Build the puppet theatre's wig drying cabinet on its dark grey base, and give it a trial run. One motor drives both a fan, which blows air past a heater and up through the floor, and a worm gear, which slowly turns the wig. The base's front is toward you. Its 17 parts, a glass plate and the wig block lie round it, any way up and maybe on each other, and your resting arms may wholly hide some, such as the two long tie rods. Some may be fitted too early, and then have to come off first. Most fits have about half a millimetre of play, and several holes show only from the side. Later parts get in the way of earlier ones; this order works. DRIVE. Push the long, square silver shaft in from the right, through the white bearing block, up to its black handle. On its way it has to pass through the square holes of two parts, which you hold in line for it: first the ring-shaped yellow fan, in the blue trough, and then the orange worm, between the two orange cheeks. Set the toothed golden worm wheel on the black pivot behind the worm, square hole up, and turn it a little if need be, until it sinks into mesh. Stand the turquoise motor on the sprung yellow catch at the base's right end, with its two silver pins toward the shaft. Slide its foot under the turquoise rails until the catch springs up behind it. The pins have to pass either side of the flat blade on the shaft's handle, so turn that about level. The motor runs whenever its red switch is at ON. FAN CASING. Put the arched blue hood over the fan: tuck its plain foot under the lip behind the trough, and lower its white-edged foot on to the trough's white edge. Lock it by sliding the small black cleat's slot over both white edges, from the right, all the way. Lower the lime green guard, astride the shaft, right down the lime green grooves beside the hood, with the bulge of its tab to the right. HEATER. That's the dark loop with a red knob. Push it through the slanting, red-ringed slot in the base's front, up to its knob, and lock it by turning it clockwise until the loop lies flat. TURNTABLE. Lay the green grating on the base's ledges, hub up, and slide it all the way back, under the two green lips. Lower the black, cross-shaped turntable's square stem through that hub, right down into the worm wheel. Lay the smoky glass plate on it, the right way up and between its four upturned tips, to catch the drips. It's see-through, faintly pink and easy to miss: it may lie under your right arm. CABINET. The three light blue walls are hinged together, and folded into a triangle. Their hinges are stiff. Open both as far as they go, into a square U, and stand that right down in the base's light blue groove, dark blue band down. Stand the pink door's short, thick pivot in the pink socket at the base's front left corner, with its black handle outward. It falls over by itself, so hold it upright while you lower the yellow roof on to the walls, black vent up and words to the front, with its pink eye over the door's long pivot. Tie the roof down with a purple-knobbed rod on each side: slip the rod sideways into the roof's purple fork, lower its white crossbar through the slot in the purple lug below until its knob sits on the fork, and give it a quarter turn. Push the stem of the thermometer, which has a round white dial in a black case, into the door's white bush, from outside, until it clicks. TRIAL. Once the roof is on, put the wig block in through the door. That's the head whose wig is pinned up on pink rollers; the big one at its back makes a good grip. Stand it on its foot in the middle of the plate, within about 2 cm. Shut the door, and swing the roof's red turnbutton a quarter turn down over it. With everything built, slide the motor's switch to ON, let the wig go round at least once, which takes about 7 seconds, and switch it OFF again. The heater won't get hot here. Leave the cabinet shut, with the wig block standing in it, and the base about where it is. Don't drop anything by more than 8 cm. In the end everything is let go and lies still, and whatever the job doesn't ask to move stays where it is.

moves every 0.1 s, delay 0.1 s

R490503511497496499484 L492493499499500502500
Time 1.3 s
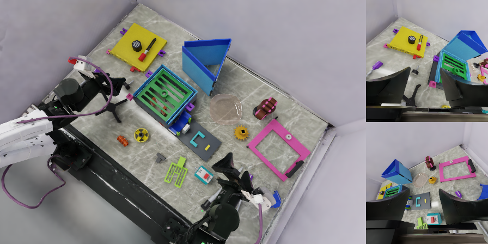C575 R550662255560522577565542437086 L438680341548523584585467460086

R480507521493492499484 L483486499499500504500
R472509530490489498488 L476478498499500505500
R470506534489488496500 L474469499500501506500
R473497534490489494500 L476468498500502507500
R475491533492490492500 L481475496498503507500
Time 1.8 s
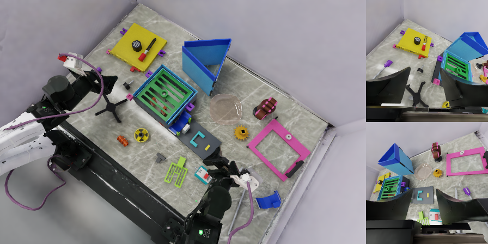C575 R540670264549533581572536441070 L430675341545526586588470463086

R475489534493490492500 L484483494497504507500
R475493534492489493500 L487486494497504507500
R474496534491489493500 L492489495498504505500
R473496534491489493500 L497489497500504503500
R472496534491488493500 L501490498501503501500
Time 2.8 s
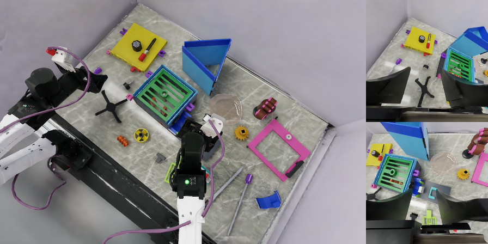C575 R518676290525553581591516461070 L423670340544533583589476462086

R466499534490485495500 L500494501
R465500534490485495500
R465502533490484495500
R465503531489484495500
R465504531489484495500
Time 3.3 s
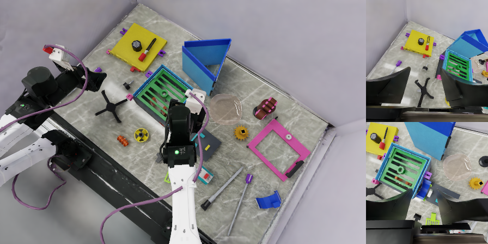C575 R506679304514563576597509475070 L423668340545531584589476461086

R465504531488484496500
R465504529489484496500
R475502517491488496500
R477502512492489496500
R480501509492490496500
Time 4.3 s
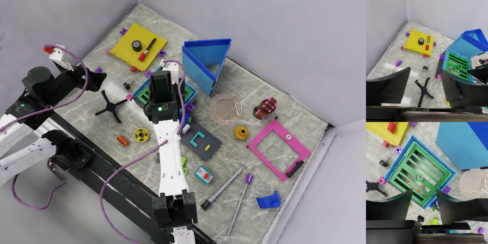C575 R490685322500577564600502497070 L423668340545532584589476461086

R488496506498494498500
R487496505498494498500
R487497506498494498500
R487497506498494498500
R490497503498495498500
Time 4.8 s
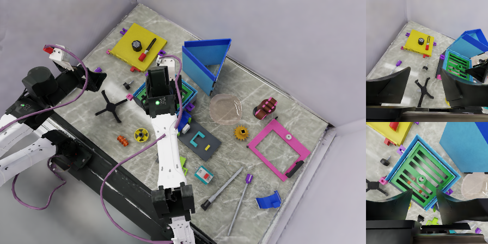C575 R487686324498579561600501502070 L423668340545532584589476461086

R492496500499496498500
R493495499500496499500
R494494500501497499500
R494493500501497499500
R494493501501497499500
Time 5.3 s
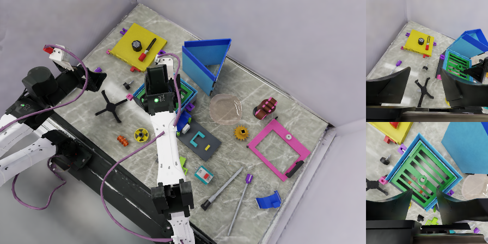C575 R487686325497581559600501503070 L423668340545532584589476461086

R494493501501497499500
R496494502
R498498501
R501502500
R501502500
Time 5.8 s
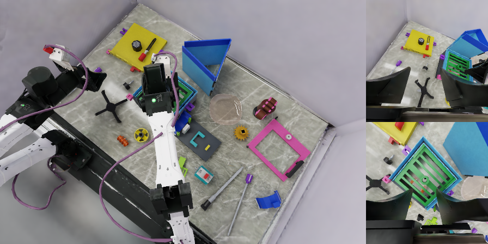C575 R485684325496580560600500506070 L423668340545532584589476461086

hold
hold
hold
hold
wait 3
R500509505500501500486
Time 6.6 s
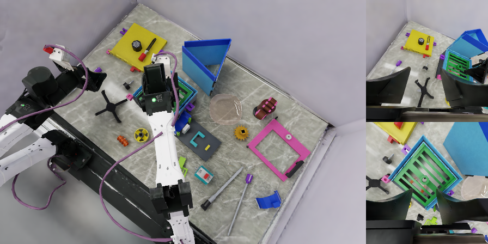C575 R485685325496580559600500506070 L423668340545532584589476461086

R499517509500500500486
R499518510500500501490
R498519512
R498514513
R499510514504500501500
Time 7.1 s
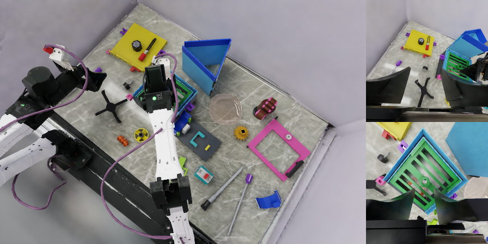C575 R484691325496582557600500507057 L423668340545532584589476461086

R500507512504501501500
R500506511503501501500
R500507510
R501510509
R501509510
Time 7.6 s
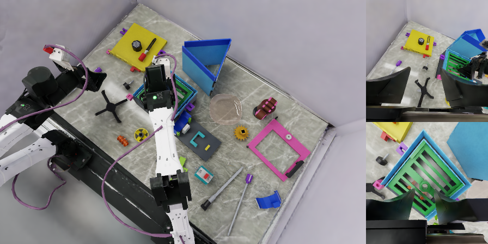C575 R484694328496582558600500507057 L423668340545532584589476461086

R501507510503501500500
R501503509503501501500
R501500508504501501500
R501499507503501501500
R501499506503501500500
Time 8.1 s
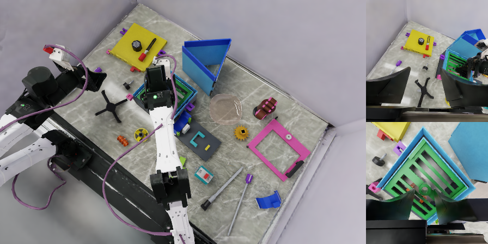C575 R484697329496582557600500507057 L423668340545532584589476461086

R502499505
R502499505
R502500504
R502500503
R502501502
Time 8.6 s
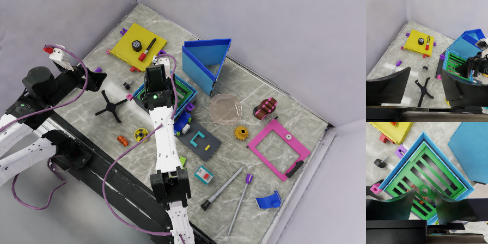C575 R484697331496580559600500507057 L423668340545532584589476461086

R502502500
R502503499
R501503499
R501503499
R501503499
R501502499
R501502499
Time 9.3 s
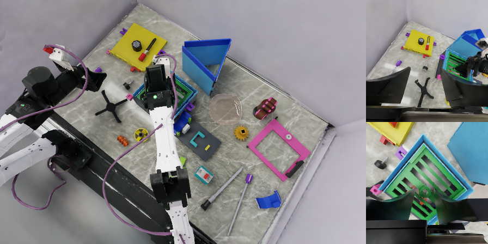C575 R484697331496580560600500507057 L423668340545532584589476461086

hold
hold
R500500498500500500461
R500500499500499500461
R500500499500500500473
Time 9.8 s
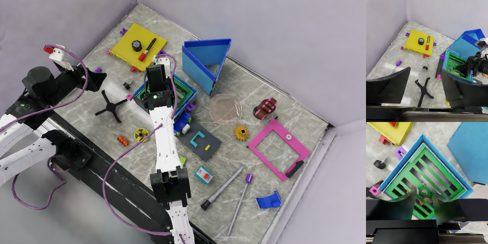C575 R484697331496580560600500506039 L423668340545532584589476461086

R500500499500500501487
R499500499500500501487
R500500499500499501486
R499500498
hold
R498500498
R498500498
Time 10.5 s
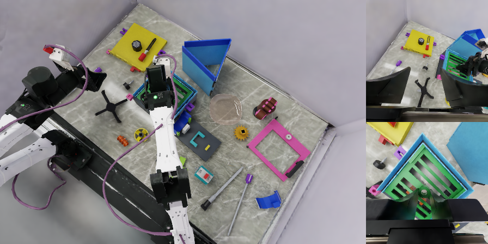C575 R484697331497580560600500506032 L423668340545532584589476461086

R498500498
R498500498
R498500498
R498500498
R496501496498499501490
R493501494497498502490
R489502489496498502490
R487502485496498502490
R483502480496498502490
R479503475496498502490
R477503472495498502490
R476503472494498502490
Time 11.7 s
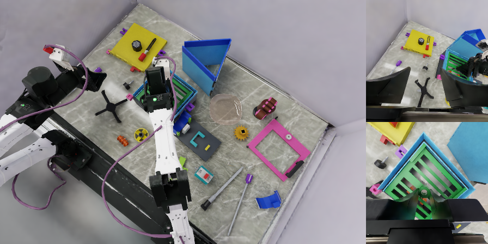C575 R483697330496579561600500506032 L423668340545532584589476461086

R478503474494498502490
R482503478494498502490
R481503477494498502490
R480503476494498502490
R479503475494498502490
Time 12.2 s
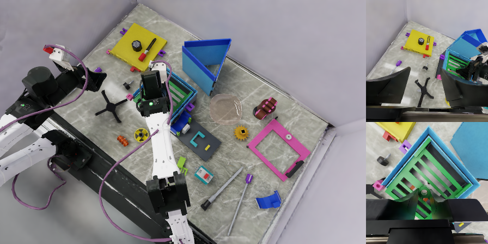C575 R481697327496579562600500506032 L423668340545532584589476461086

R479503474494498502490
R480503476494498502490
R482503478494498502490
R484503480493498502490
R485503482493498502490
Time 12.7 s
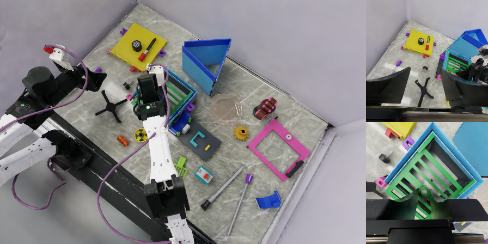C575 R478697324497578562600500506032 L423668340545532584589476461086

R485502482493498502490
R485502482494498502490
R485502482494498502490
R486503482494498501490
R487503483494498501490
R490503486495498501490
R495502492497498501490
R497502495498498501490
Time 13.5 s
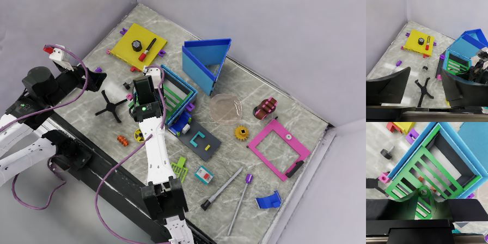C575 R476697321497581559600500506032 L423668340545532584589476461086

R498502496498498501490
R499502497
R499502498
R500502499
R500502499
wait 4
R497498496
R495495493
R494487492
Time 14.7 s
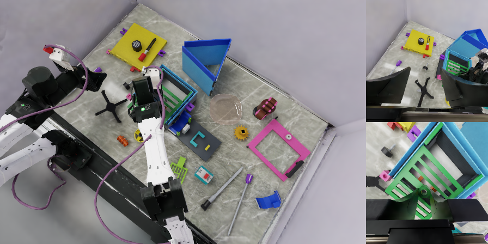C575 R475697320496581558600500507032 L423668340545532584589476461086

R493479491
R501473483
R509467476
R524468470501501500490
R538469467503502497490
R551471463502503493490
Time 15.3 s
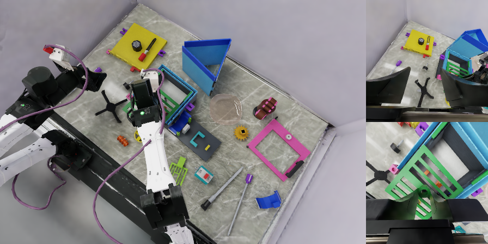C575 R470694314486581557599510511032 L423668340545532584589476461086

R556479474501506489490
R563486481502509488490
R558486491506508490490
R555481490510507491490
R544475499512506493490
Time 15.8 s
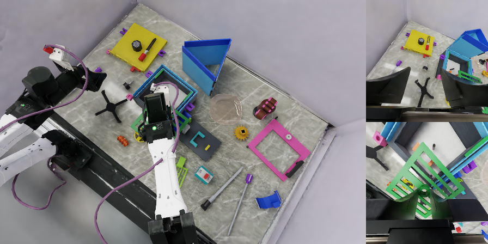C575 R482692296488587548599508511032 L423668340545532584589476461086

R546472502513506493490
R546471503514505493490
R552473497514505493490
R545472504515505493490
R547472506515505492490
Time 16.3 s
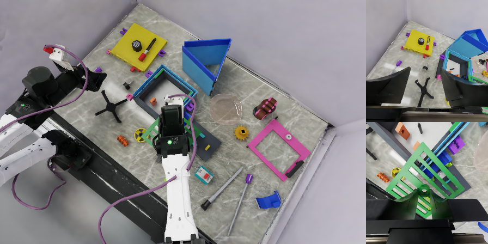C575 R493691287489588546599508508032 L423668340545532584589476461086

R548474507515504492490
R554478502513504492490
R548478507513504492490
R552477509513504491490
R552479507513503491490
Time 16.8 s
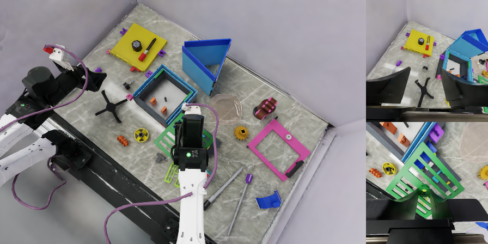C575 R507688280490587549599509504032 L423668340545532584589476461086

R557482503512503491490
R551482505511503490490
R553480506511503489490
R554481506511502489490
R559482502510502490490
